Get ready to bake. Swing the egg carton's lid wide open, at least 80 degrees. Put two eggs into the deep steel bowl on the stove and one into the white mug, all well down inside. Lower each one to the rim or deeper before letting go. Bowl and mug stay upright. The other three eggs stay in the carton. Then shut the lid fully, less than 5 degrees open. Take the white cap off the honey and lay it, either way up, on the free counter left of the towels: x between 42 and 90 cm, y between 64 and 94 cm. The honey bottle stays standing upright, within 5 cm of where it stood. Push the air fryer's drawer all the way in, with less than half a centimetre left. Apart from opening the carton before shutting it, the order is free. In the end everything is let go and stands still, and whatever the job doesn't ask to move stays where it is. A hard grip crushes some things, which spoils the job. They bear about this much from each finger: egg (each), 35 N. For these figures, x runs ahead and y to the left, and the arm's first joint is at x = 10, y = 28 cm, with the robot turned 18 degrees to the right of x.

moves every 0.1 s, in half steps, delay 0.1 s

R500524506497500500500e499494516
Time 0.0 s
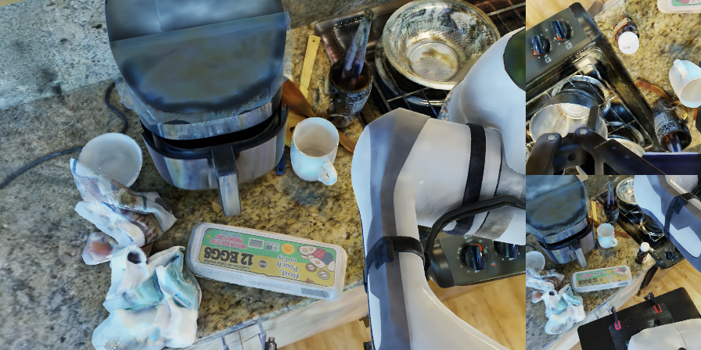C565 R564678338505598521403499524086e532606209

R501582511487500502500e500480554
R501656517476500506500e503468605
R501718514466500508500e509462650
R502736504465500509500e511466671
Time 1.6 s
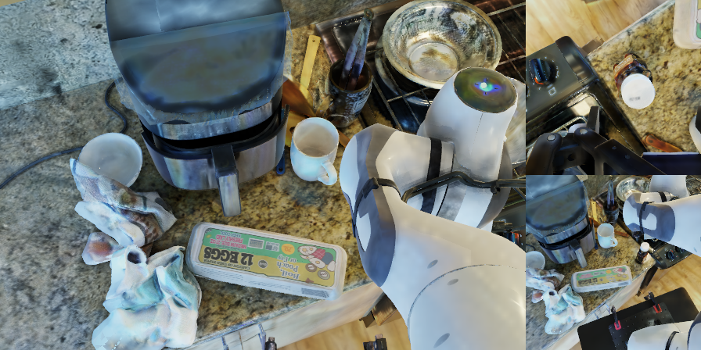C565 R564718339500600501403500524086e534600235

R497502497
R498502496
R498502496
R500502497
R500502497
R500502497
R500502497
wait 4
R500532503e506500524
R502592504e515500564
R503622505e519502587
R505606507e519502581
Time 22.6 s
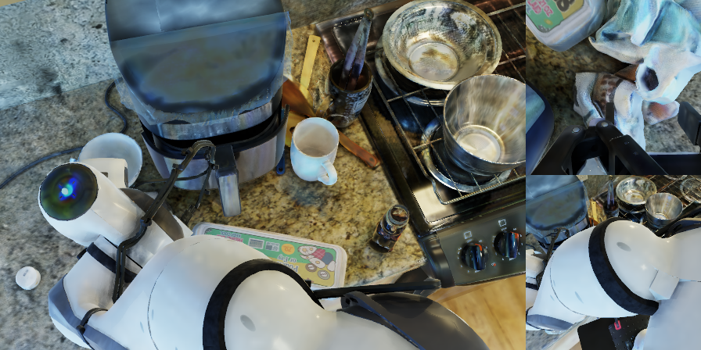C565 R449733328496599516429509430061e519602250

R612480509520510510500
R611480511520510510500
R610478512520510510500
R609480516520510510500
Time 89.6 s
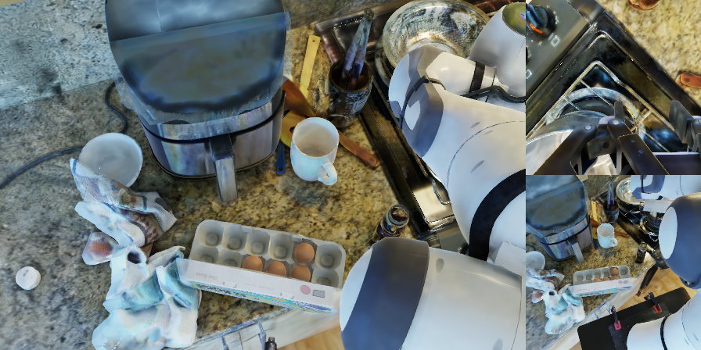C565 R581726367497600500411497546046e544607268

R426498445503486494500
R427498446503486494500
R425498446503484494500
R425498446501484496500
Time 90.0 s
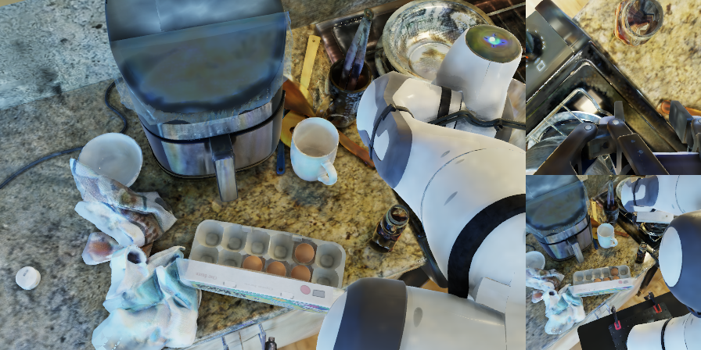C565 R569727359497600500408498540046e539603260

R423498448501486496500
R424496451501486496500
R424496451503486497500
R422496452503488497500
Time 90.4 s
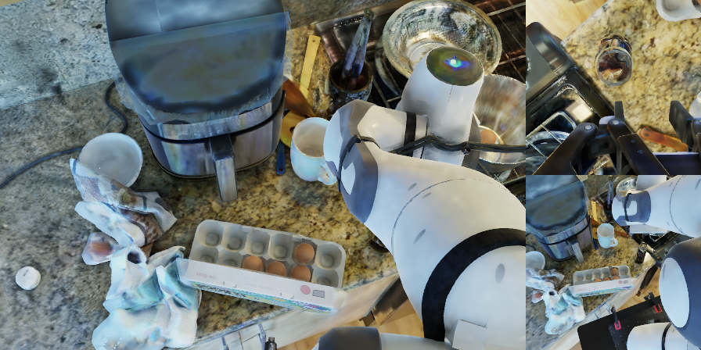C565 R557728351498600499406499533046e535601252

R421496454503488497500
R421498454504488498500
R420500455504488498500
R422504455504490498500
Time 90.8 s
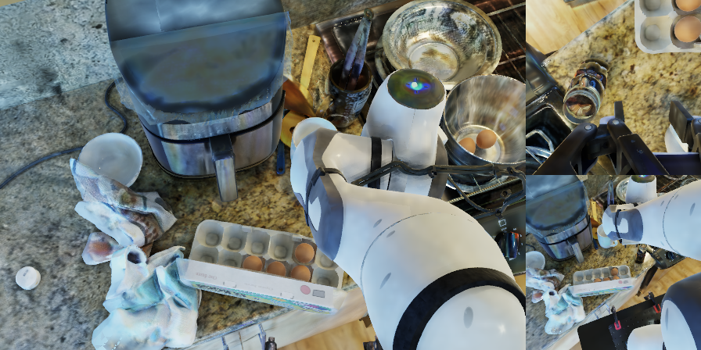C565 R546729343498600499403499526046e531601245

R422508455503492497500
R445504472503496497500
R449506476
R455508481504500498500
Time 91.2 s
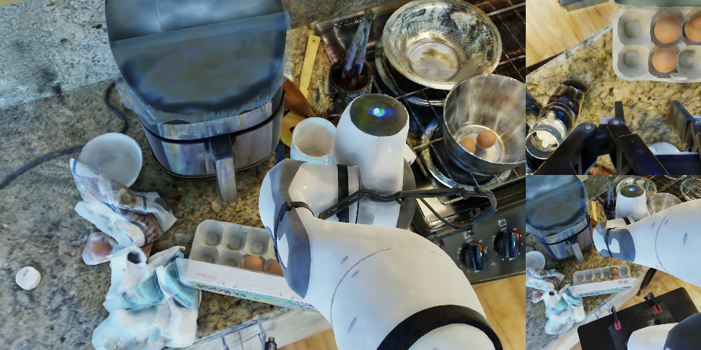C565 R536731336499600498402499520046e529600238

R454510483
R464506489
R467504492503502497500
R471502496
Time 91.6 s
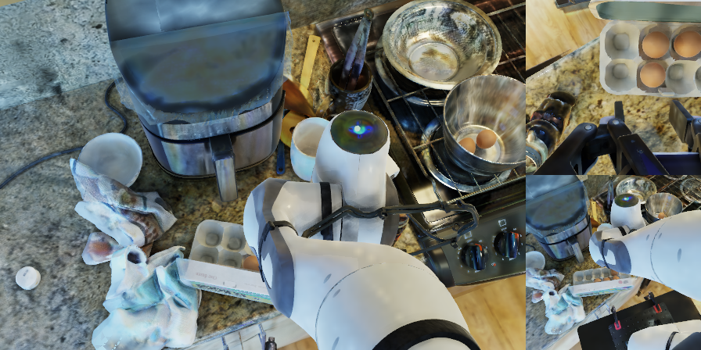C565 R530734332499600499402499519046e528600236

R470500497504502498500
R472500499
R473500500
R473498500501502499500
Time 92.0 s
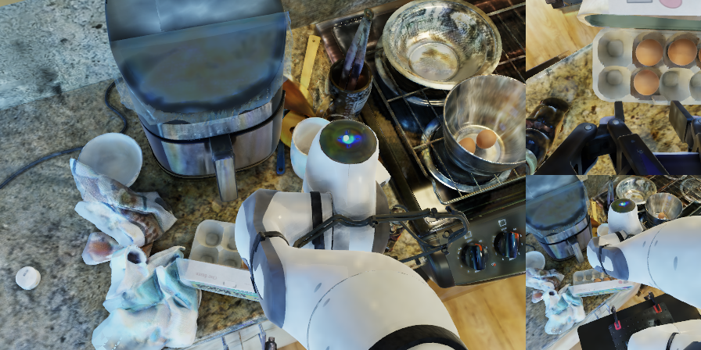C565 R528735330499600499402499518046e527600235

R473498500
R475498501
R480496504
R483494507
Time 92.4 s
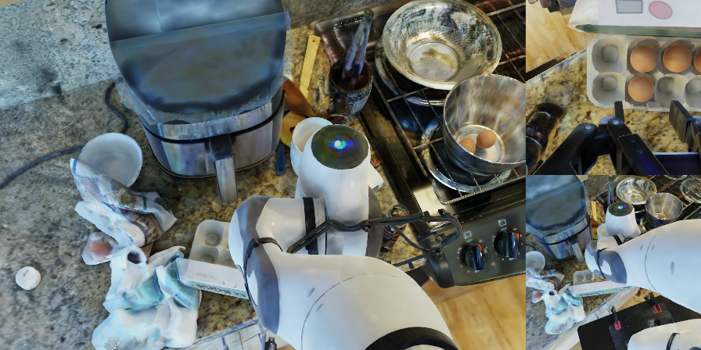C565 R525736328499600499401499517046e527601235

R486492509
R488492511
R488492511
R488492511
R489492509
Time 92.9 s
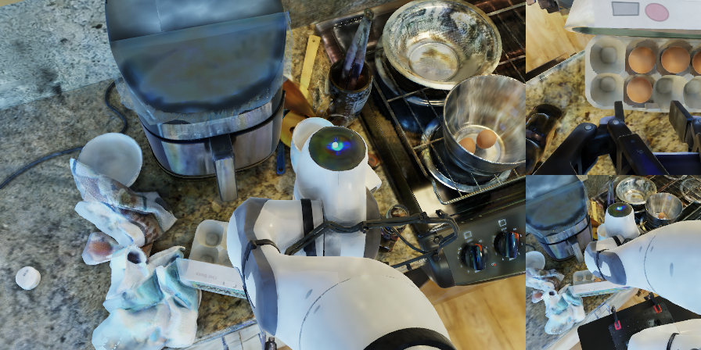C565 R525736328499600499402499518046e527601235

R493494507
R496496507
R500498506
R502498504
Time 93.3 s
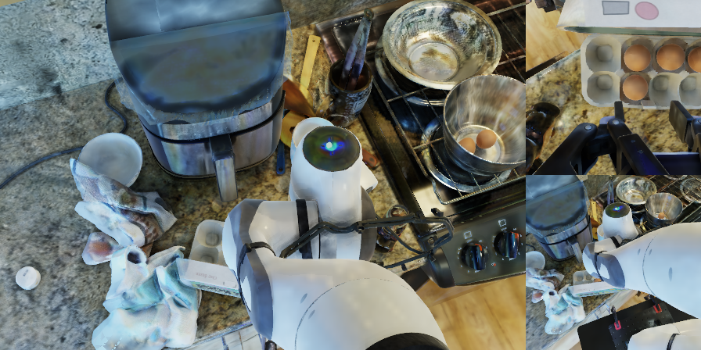C565 R523736329499600500402499519046e527601234

hold
hold
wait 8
R503516503e502498518
R508548509500498497500e509498556
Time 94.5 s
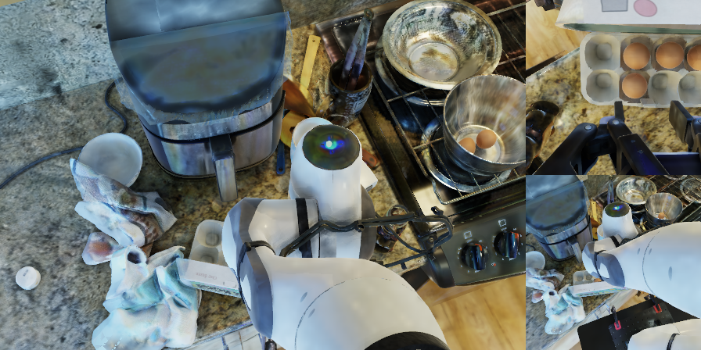C565 R523735329499600500402499519046e527601235

R508590515e517502607
R505626518e524510647
R499642510501500501500e528518664
R493622502e524522642
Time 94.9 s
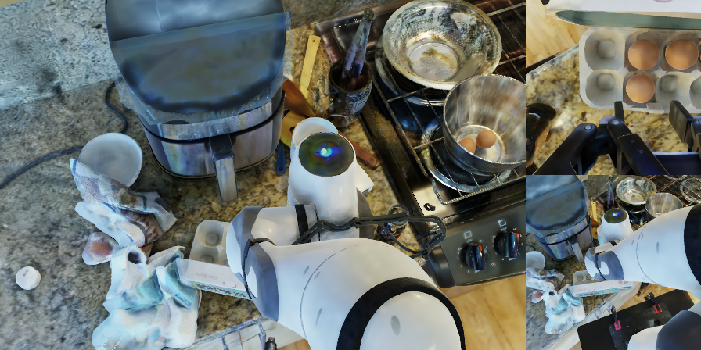C565 R524745331501600500402501518046e528601245

R490582499e515518594
R490540502
R491510508
R492496509
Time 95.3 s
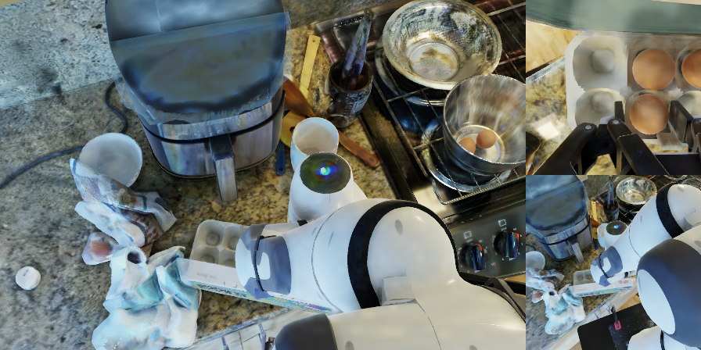C565 R524759330500600498402500518046e531603261

R492496506
R493498505
R495498503
hold
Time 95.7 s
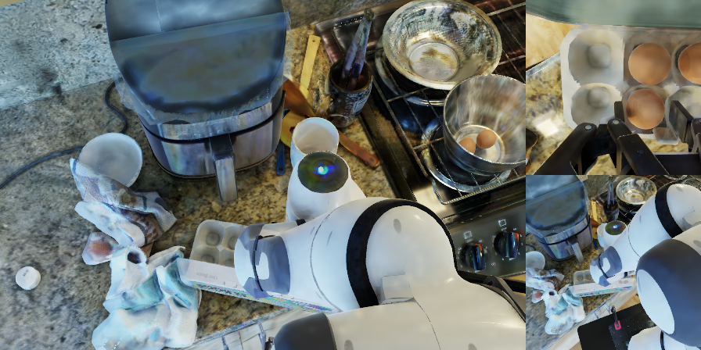C565 R523758331500600500402500518046e531603261

hold
R503500494
R503500494
R501500496
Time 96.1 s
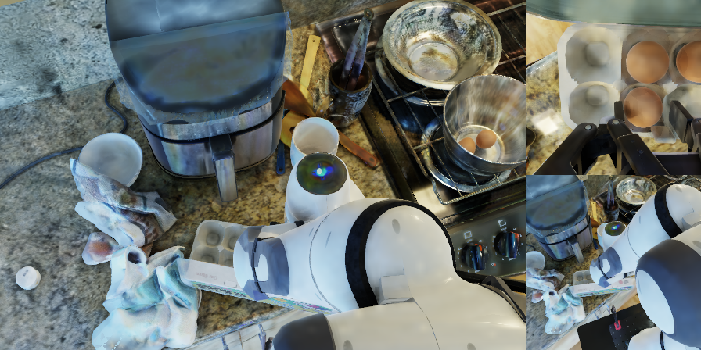C565 R523758331500600501402500518046e531603261

hold
hold
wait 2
R500498500499500501490
R500498500499500501490
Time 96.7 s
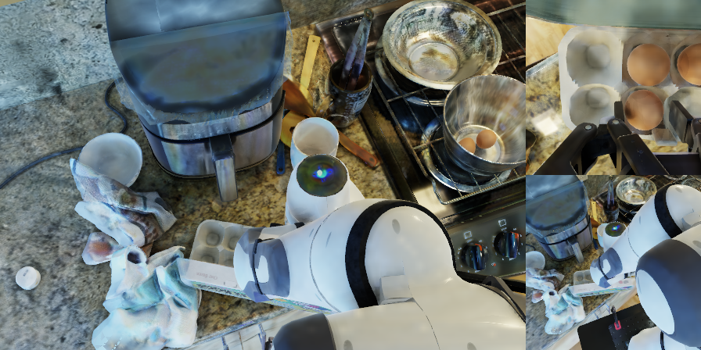C565 R523758331500600501402500518044e531603261

R500498500499500501493
hold
hold
hold
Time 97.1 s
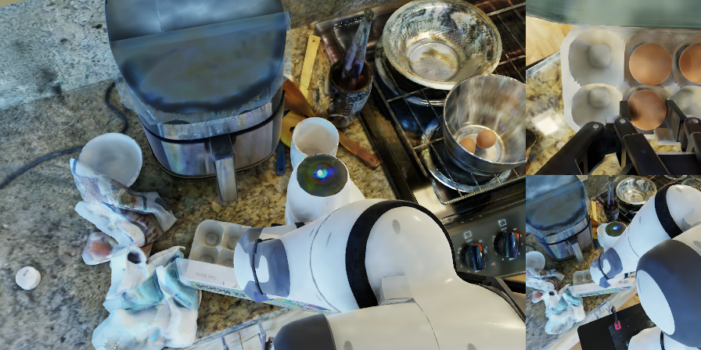C565 R523758331500600501402500518036e531603261

hold
hold
hold
hold
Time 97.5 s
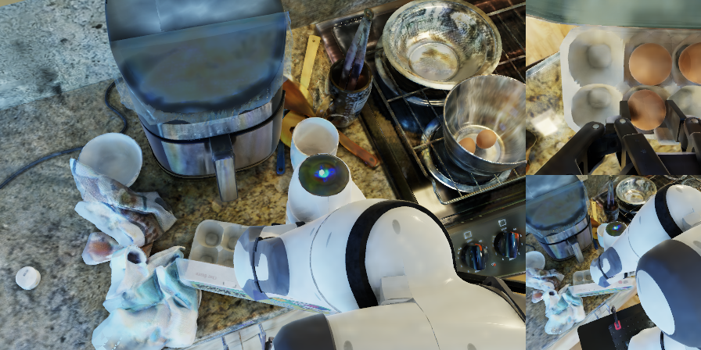C565 R523758331499600501402499518036e531603261

R500484500
R500472500
R499442501
R499418501
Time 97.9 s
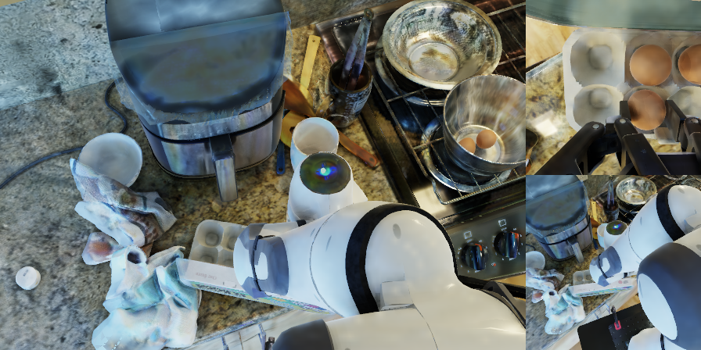C565 R524757331499600499402499518036e531603258

R497384503
R497358503
R499342501
R500336500
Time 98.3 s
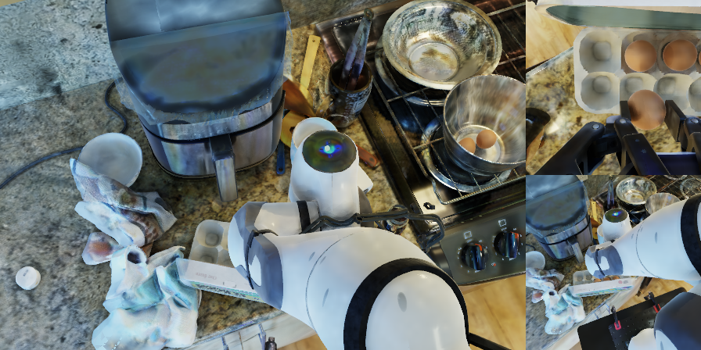C565 R523742331499600498402499518036e529601244

R503382497
R503432497
R504476498
R504500498
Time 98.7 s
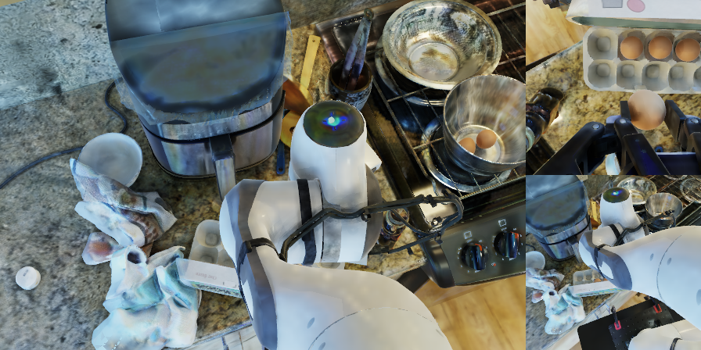C565 R523724331499600501402499517036e528601227

R504510501
R504510501
R504508504
R502506504
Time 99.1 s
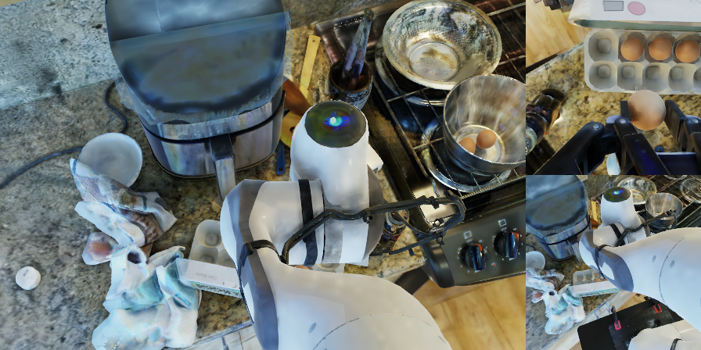C565 R523724330499600500402499518036e528601226

R500504506
R499500507
R500498508
R500498508
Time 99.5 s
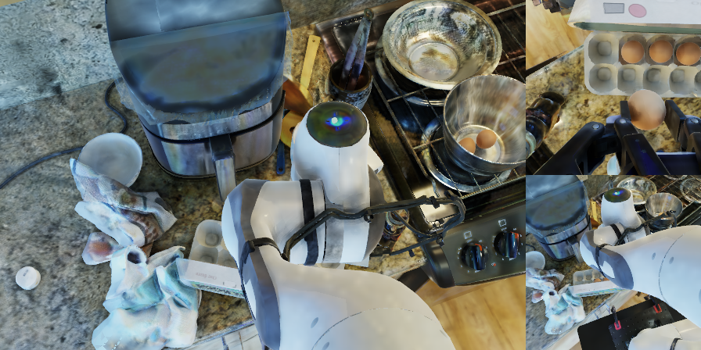C565 R523725330499600499402499518036e528601227

R500498508
R502498507
R502500504
hold
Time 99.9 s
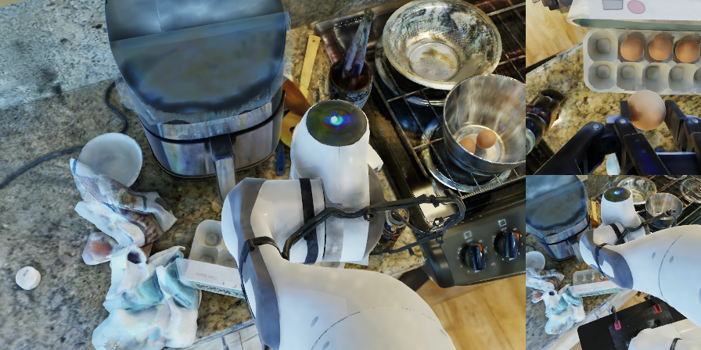C565 R523724331499600500402499518036e528601227

hold
hold
hold
hold
R502498504e500500500
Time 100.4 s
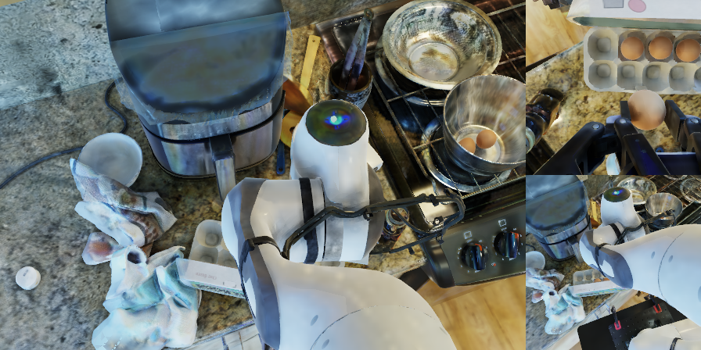C565 R523724331499600500402499518036e528601227

R501496511500494500500e500498508
R499494526501484501500e501498520
R498490541503472503500e503496535
R498490560502462504500e504494552
R499488574502452504500e507494568
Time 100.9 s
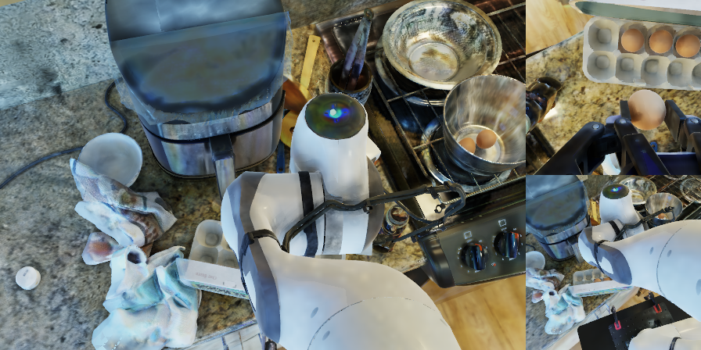C565 R523723334499600501400499510036e528601230

R501490586502444504500e509496583
R503492596502440504500e511498593
R504496603503436505500e511502599
R506500607503432505500e512506604
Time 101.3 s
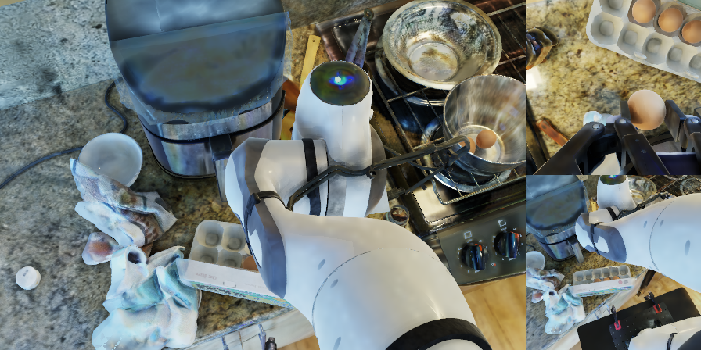C565 R523720346497600503402497482036e530600239

R509504610503430505500e513510605
R511506611504432504500e512514604
R510508608504434504500e511518601
R510510603506436503500e510520594
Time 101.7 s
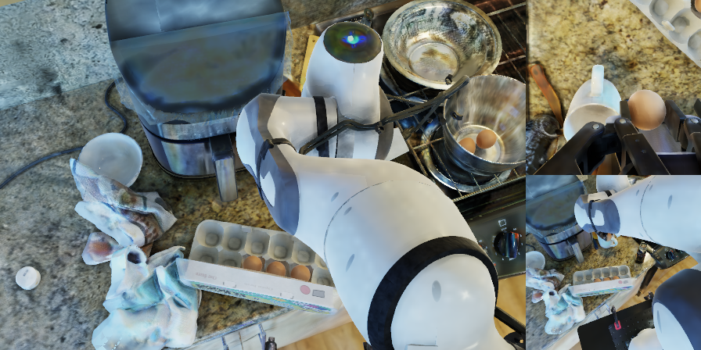C565 R525720361494600504413497451036e531601252

R510512594506440503500e509522586
R508512585504446501500e509522575
R507510570504454501500e508520563
R508508558504464501500e507518549
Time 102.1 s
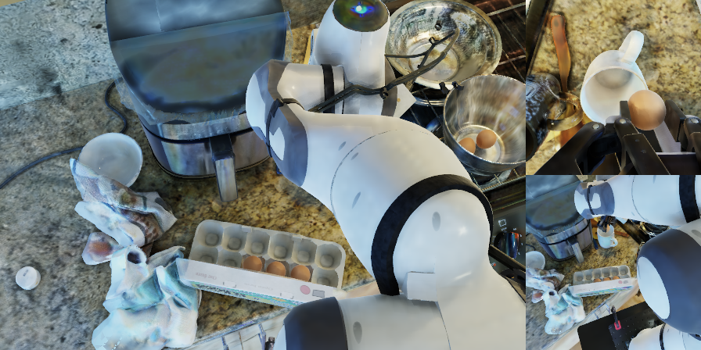C565 R527722374493600505431498428036e533604263

R508504539501476501500e508512534
R506500524501486501500e505508518
R502496513501492501500
R499494504500494503500
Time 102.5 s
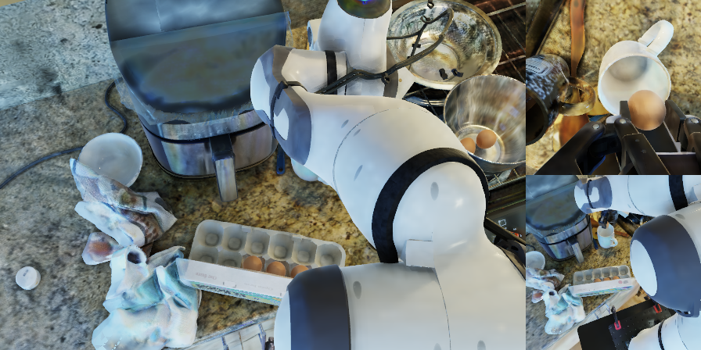C565 R528724379492600505440499420036e533606269

R497492503
R497492500
R497494500
R497496497
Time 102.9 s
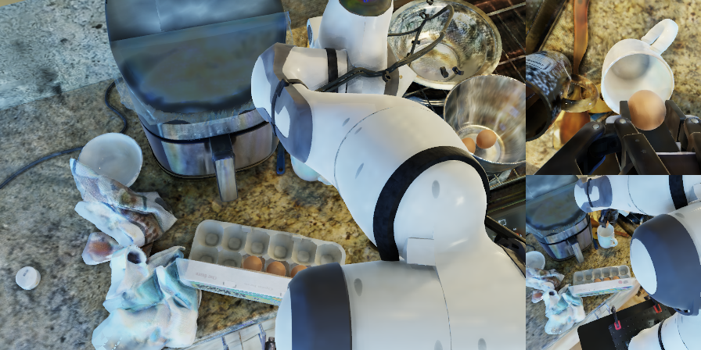C565 R528723380492600506441500419036e533606270

R496498496
R497498495
R496498496
R497498497
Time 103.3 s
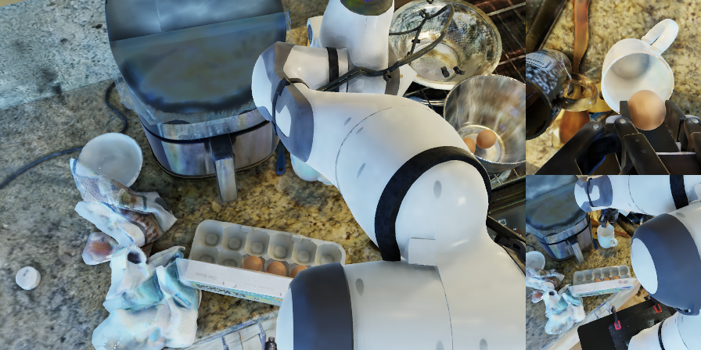C565 R528723380492600505442499419036e534606269

hold
hold
hold
hold
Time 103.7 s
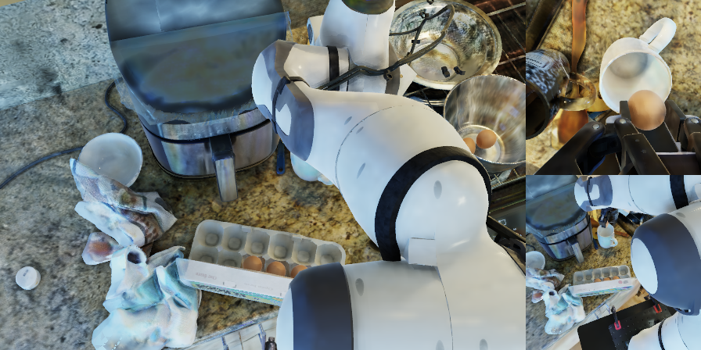C565 R528723380491599505441498419036e534606270

R503540503e501508520
R504614504e506528559
R506652503e507538579
R507632504e508534569
R506588505
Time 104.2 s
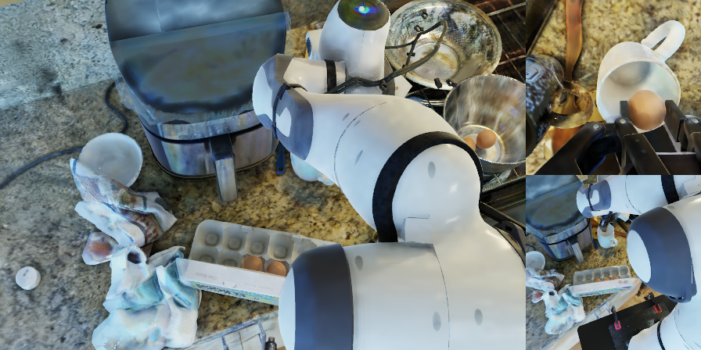C565 R528734380490599503442497419036e534609274

R506536508
R505504510507500498500
R502492510507500498500
R500494508507500498500
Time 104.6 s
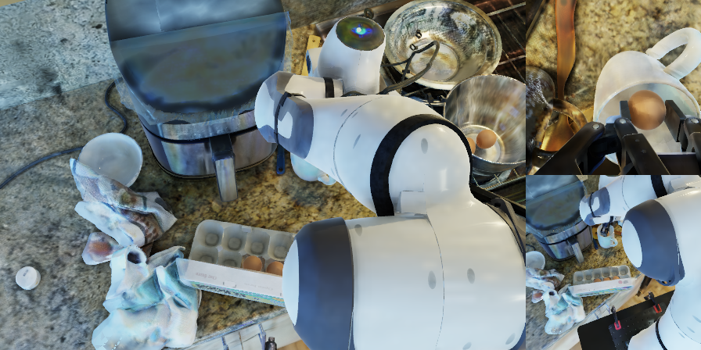C565 R529743380490599502441496419036e535612280

R500496503
hold
R500500494
R500502492
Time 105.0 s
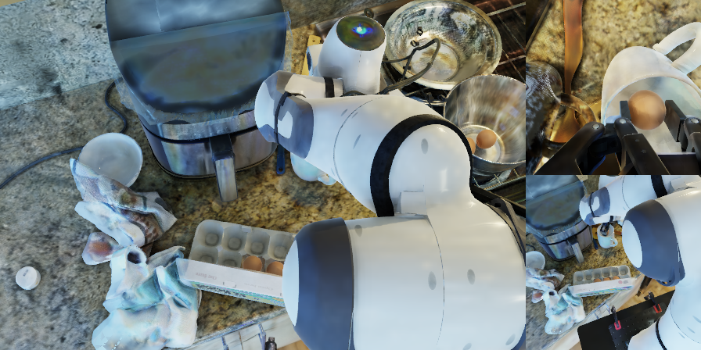C565 R529742381490599505441498419036e535611280

R500502492
R500500494
hold
hold
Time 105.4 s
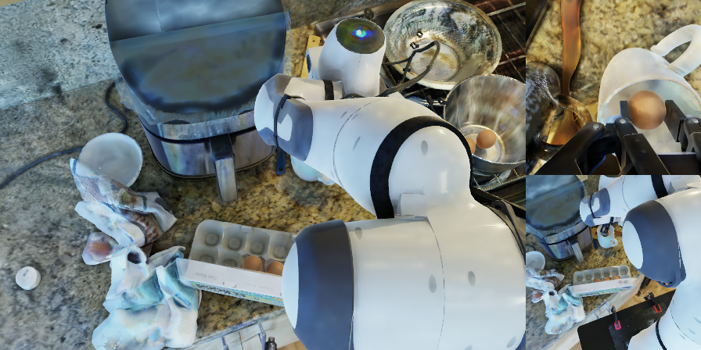C565 R529742380490599505441499419036e535611280

hold
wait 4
R501500501499500499505
R501498501499500499505
R501470501
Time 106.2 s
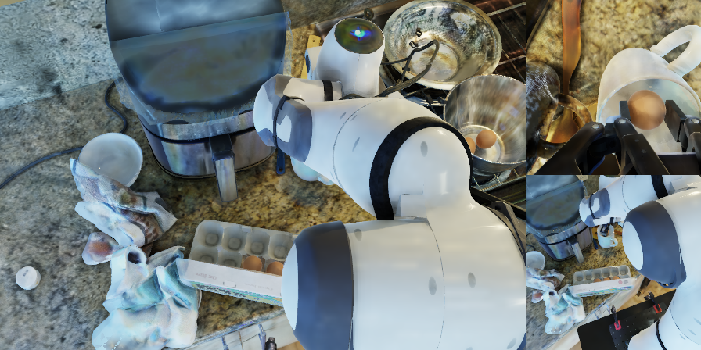C565 R529742380491599505442499419039e535611279

R501442501
R498412493497496500500
R496390483493490499500
R486408458491486498500
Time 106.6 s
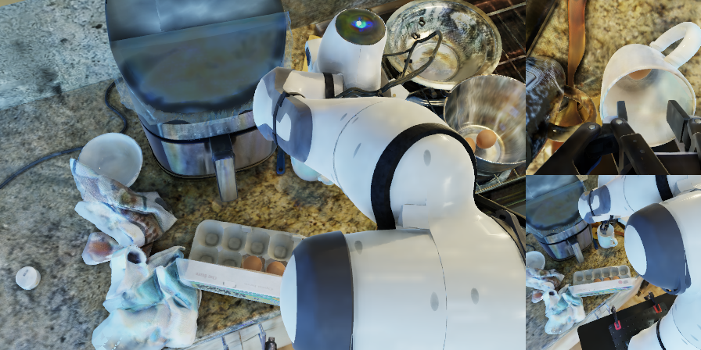C565 R529735381491599506443500418041e534609275

R475434438491482498500
R468466418490482499500
R466490406490482499500
R466500400490482499500
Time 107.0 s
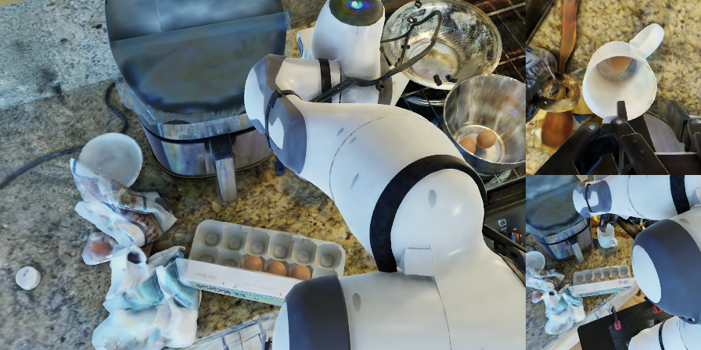C565 R525725374492600503448498414041e533605266

R466500397492484500500
R466496397492484500500
R464492399493484502500
R462492399493484502500
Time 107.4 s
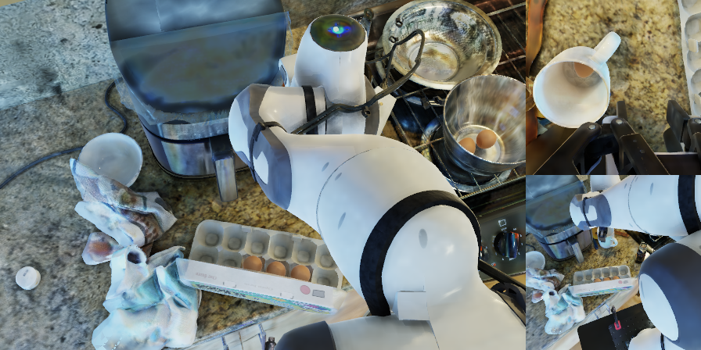C565 R521725361494600499455496411041e531603258

R462490399493486502500
R460492397493486502500
R462492399495486503500
R460492400495488503500
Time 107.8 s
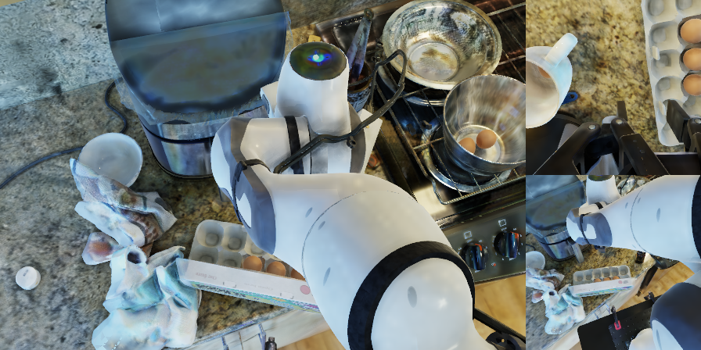C565 R516725348495600496461494408041e529601248

R460490400495488503500
R460490400495488503500
R462490402495486503500
R462490402495486503500
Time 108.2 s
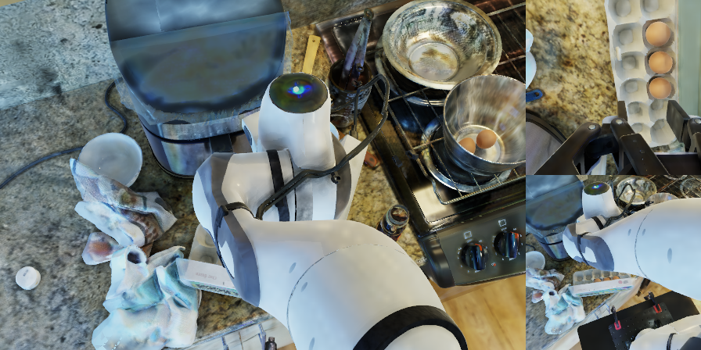C565 R510725335496600493467492406041e529600237

R462492402495486503500
R463494403495486503500
R462496404495488503500
R465498410496488502500
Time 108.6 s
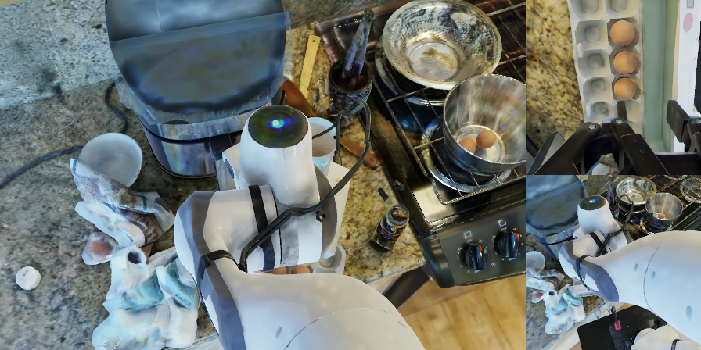C565 R505726322497600491473490404041e529601227

R467500420496490502500
R473500431496492502500
R482498451497494503500
R484496461497496503500
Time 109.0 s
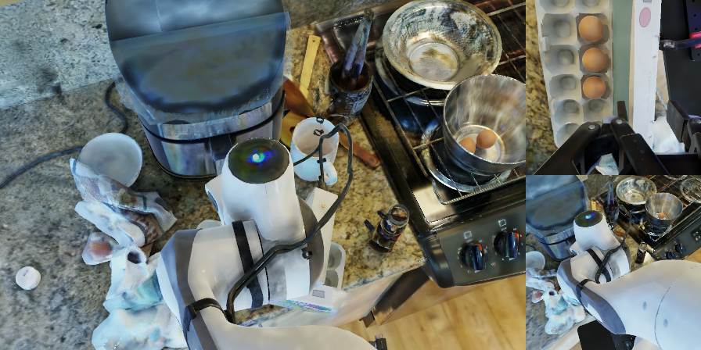C565 R501727311498599489478489403041e530603218

R482496466496496504500
R481496467495496503500
R481498470495496503500
R483498471
